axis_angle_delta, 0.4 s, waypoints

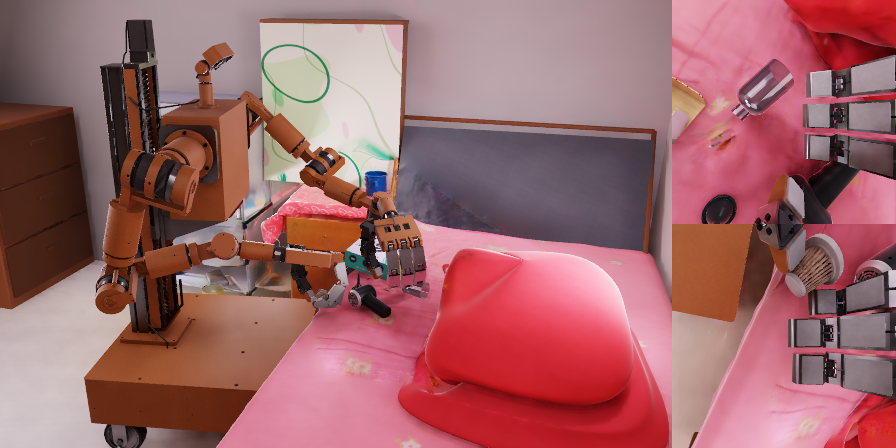R 341 -175 36, -20 -19 -96, -73 68 1, 18, tips -138 -53 129, -137 -96 124, -91 -103 116, -71 -129 105. L 534 -76 71, -8 25 -97, 86 -47 -19, 35, tips -136 63 125, -131 103 125, -107 130 125, -83 154 113. Camera 570 -1773 860, -10 93 -34, 99 11 0

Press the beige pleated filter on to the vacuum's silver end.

right position: 5.3 -1.7 1.7; rotation: -0.24 -0.32 -0.92 6.5; gripper: 1.7; thumb: 0.0 0.0 0.0; index: 0.0 0.0 0.0; middle: -0.1 -0.1 0.0; ring: -0.1 -0.1 0.0
left position: 0.0 0.0 0.0; gripper: 3.5; thumb: 0.0 0.0 0.0; index: 0.0 0.0 0.0; middle: 0.0 0.0 0.0; ring: 0.0 0.0 0.0
